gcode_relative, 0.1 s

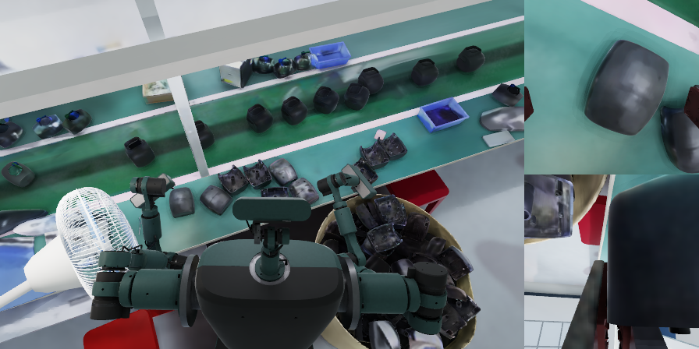R 508 -443 69, 30 -63 -72, 88 48 -5, 3. L 404 425 144, 30 2 -95, 63 -76 19, 86. Camera -103 18 1305, 46 0 -89, 2 -100 0

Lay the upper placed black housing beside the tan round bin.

T1 G91 G1 X-1.3 Y-1.4 Z0.5 A-0.5 B-0.1 C-0.3 S0.0
